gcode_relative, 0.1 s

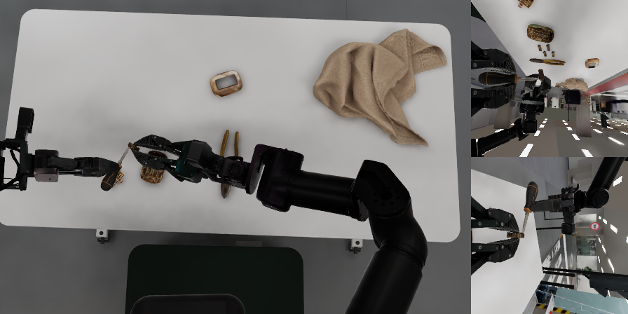R 423 164 159, 27 94 -23, 96 -28 -3, 11. L 372 212 180, 4 -95 -30, 7 -30 95, 18. Camera 180 -61 1291, 20 0 -98, 2 -100 0

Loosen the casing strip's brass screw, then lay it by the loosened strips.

T1 G91 G1 X0.1 Y-0.2 Z0.3 A0.0 B0.0 C0.0 S0.0
T2 G91 G1 X-0.4 Y0.2 Z-0.7 A-3.6 B1.4 C0.6 S0.0
